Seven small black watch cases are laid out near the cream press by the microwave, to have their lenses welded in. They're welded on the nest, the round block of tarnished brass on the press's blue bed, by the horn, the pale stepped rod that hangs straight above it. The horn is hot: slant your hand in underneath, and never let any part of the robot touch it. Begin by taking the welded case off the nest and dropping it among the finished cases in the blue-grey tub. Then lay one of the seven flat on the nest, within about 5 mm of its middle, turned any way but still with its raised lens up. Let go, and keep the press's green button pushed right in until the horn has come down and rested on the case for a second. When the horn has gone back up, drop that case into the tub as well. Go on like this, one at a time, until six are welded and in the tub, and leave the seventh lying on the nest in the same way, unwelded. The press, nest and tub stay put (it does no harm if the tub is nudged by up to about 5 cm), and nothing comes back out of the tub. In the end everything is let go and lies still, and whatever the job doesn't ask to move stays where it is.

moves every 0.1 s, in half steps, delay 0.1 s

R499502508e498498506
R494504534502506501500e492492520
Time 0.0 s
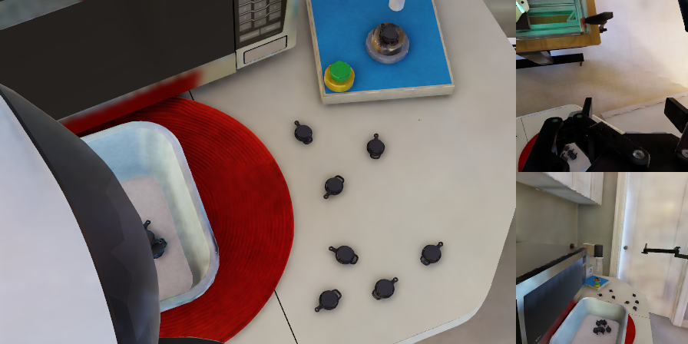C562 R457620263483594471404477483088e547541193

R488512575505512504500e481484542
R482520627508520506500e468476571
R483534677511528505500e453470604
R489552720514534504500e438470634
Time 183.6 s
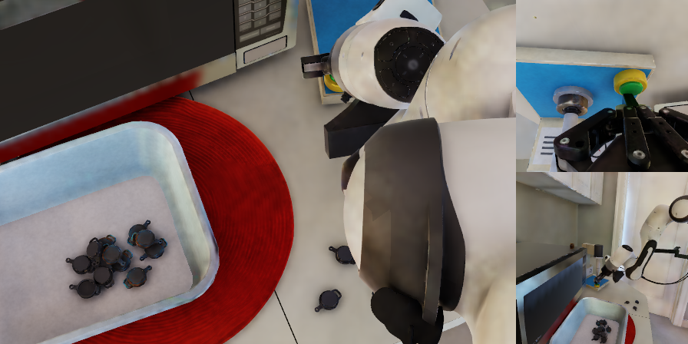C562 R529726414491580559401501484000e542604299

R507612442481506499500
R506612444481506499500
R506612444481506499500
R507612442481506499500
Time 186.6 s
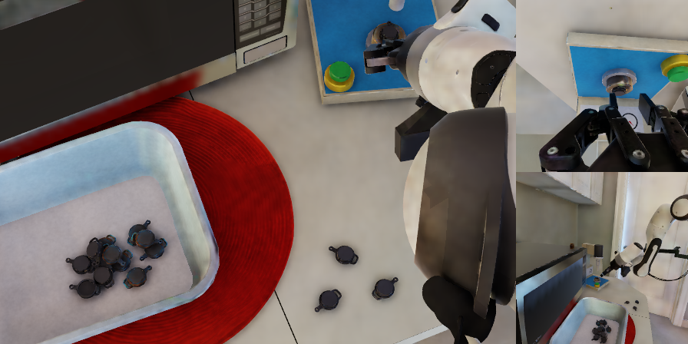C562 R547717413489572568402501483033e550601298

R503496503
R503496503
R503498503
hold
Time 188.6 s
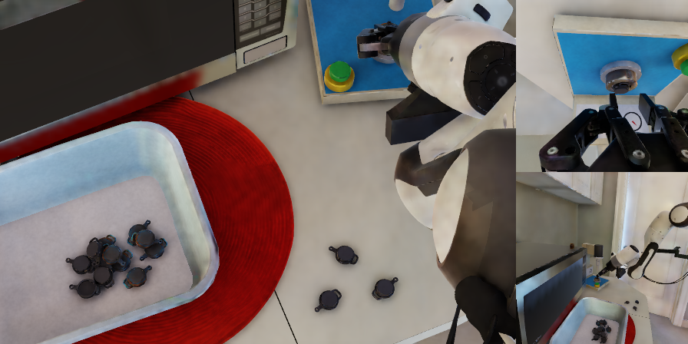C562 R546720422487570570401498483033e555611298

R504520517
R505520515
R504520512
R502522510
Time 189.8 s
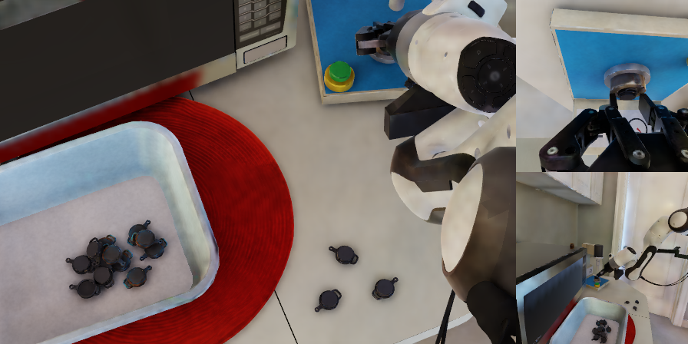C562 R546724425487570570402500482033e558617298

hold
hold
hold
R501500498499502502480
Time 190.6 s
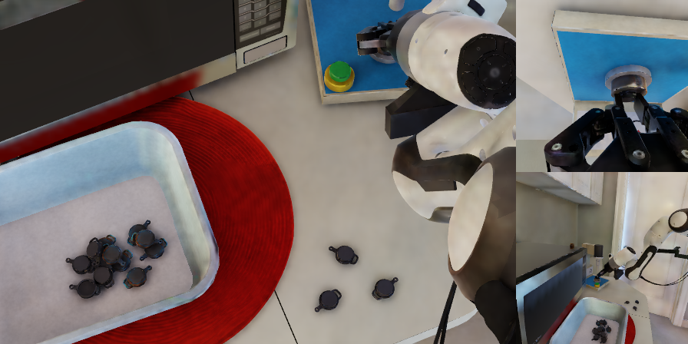C562 R546725426488571569402500482021e558617298

R498500499500500500492
hold
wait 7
R498488488500502500490
R498476478498504499490
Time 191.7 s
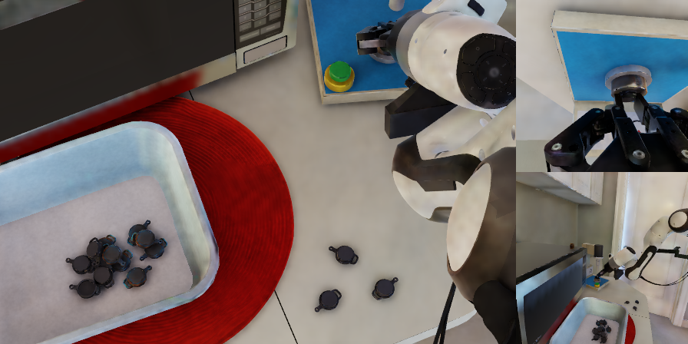C562 R546725426488571570402500483021e557617298

R492466462492512499490
R487458449487520499490
R473444430478526500490
R462436413472530499490
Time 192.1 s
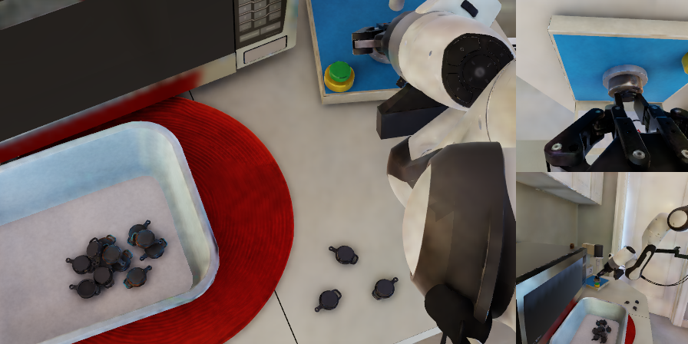C562 R545723424492572569401501488021e550612299

R472446417474526500490
R466456410474512500490
R457468404475500498490
R445474402474490500490
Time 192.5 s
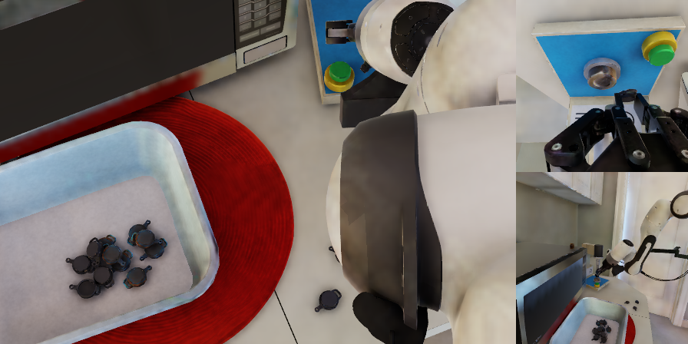C562 R538716418499578563400501497021e539598298

R430478402477478499490
R418476405479470498490
R421476413482464497490
R422476416483462495490
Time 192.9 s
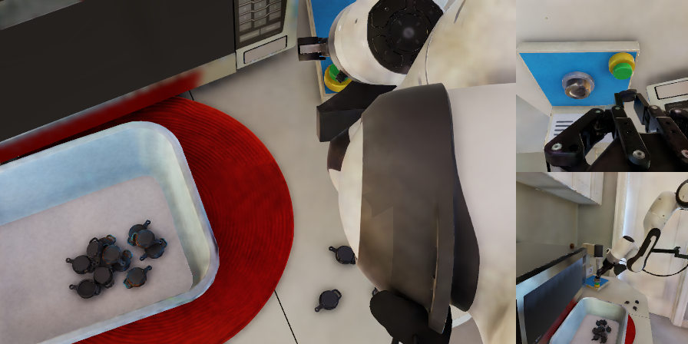C562 R527714408494583555401499490021e541589295

R421476420483460493490
R424474423483460493490
R422474422486458492490
R422472422486456492490
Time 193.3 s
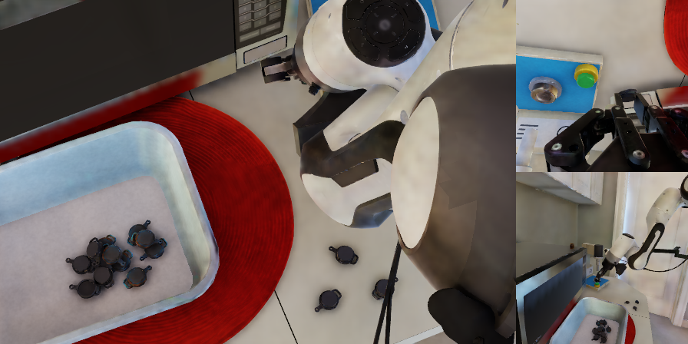C562 R515713400486587548403499474021e546585293

R424472423486456492490
R424472423486456492490
R425470426489456491490
R426472428490458492490e514464478
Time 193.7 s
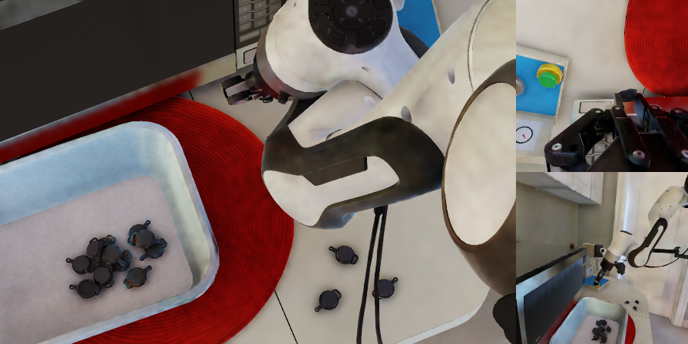C562 R502712392480590539410499457021e550582291

R426472428491458490490
R425474426489458489490
R426474428489458489490
R426474428489458489490
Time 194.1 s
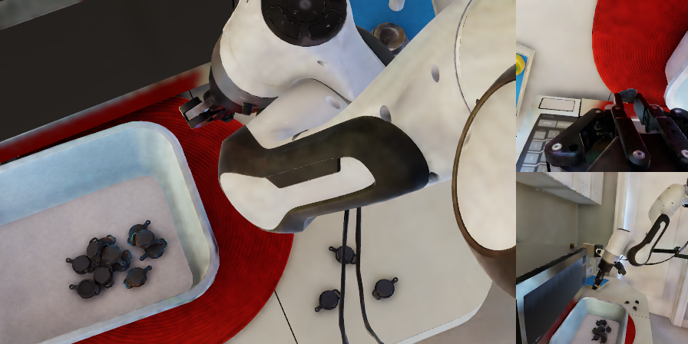C562 R489711384477592531419500441021e550581291

R428476429491458490490
R429478432491458490490
R429482432491458490490
R426486433491458490490
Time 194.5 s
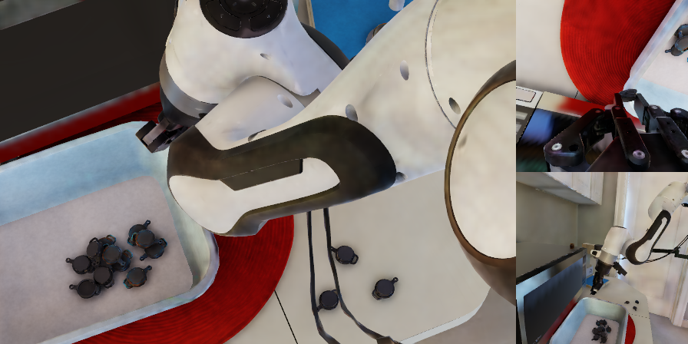C562 R477710376477595522431500428021e548580290

R426492437493458491490
R424506438494458493490
R423518440496456494490
R427528446495458496490
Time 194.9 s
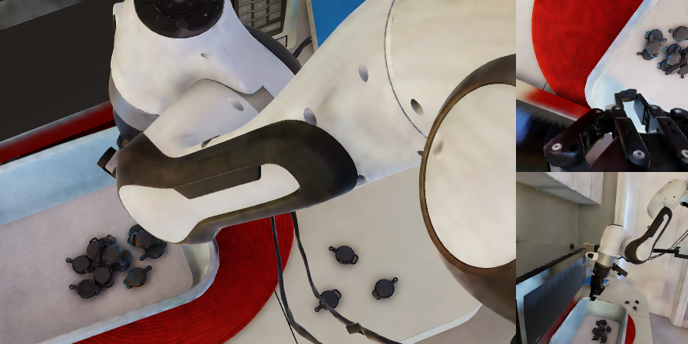C562 R466710368479596515445501417021e545580291

R429540451496456498490
R435546462498458499490
R443546474500462500490e476544521
R458534487502470501490e482536516
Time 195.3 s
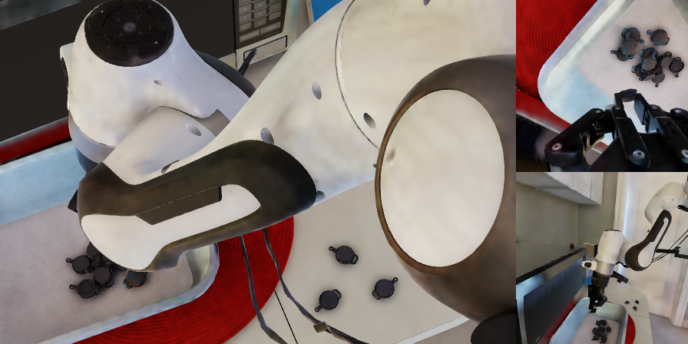C562 R457717359478597509460499408021e541584293

R466528494504474502490
R470522499504476502490
R474518500504478502490
R476516501504480502490
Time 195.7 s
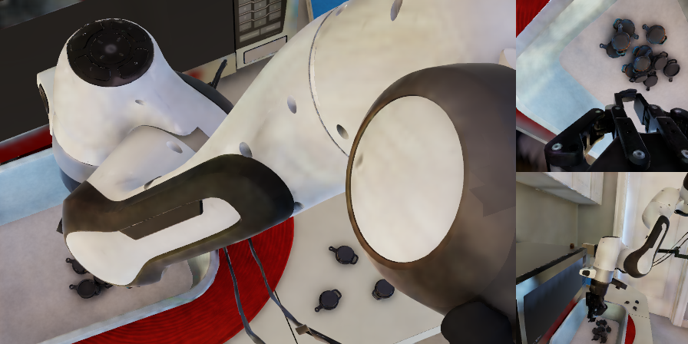C562 R452722356477597506469499405021e538588295

R480514502504482502490
R483508504504484502490
R485506505504484500490
R485506505504484500490
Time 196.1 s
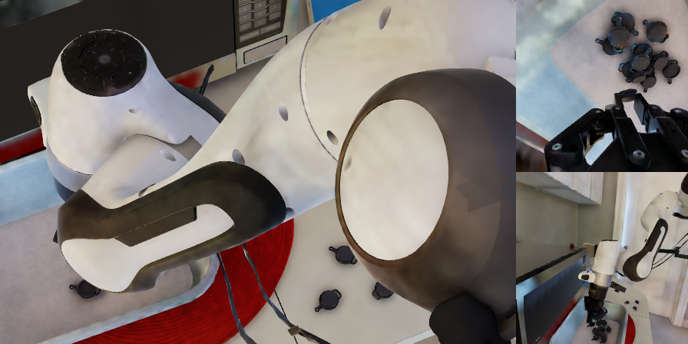C562 R450725355477597505474498403021e537591296

R483506504504484500490
R484506502504486502490
R487502505504488502516
R491500507504490502516
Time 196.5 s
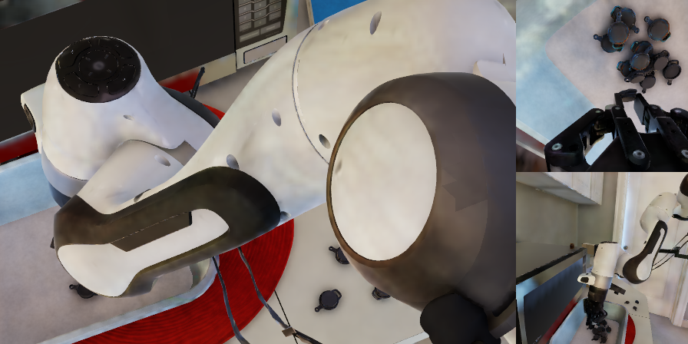C562 R448727354477597504477499403021e536593297

R492496510504490502516
R494494510504490500507
R494492508504492500500
R494492508504492500500
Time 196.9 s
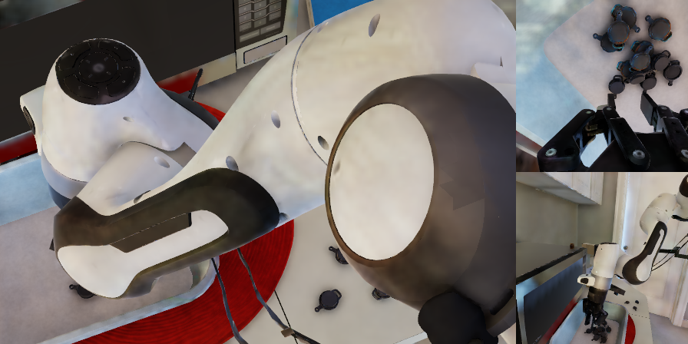C562 R448728354476597504478499402037e536593297

R495494507502492501500
R497494503
R497496501
R499498497
